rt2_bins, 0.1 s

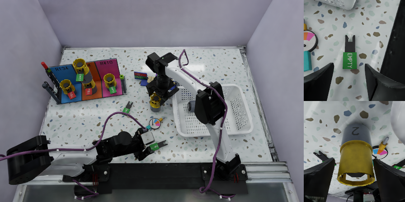R 340 -12 89, 1 0 -100, -72 -69 -1, 68. L 112 23 62, 32 -84 -44, -93 -36 1, 57. Camera -165 19 967, 49 -1 -87, -1 -100 0

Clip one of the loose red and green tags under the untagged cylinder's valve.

0 128 128 128 128 128 129 51 128 128 128 128 128 128 82
